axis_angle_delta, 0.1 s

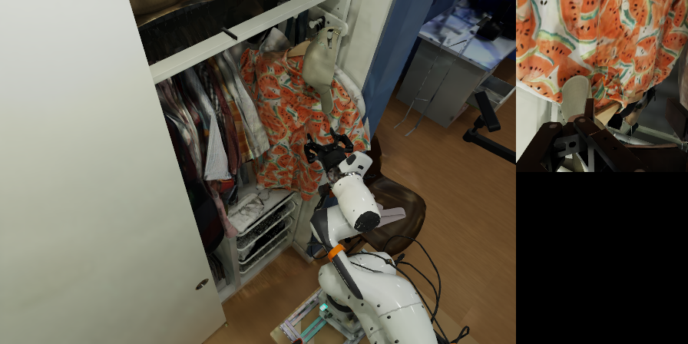R 349 -122 629, 89 -45 -10, 44 89 -12, 71. Camera -71 483 1409, 45 -37 -81, -64 -77 0

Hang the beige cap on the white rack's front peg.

position: -1.1 -0.3 -0.8; rotation: -0.27 0.57 -0.77 1.4; gripper: 7.0
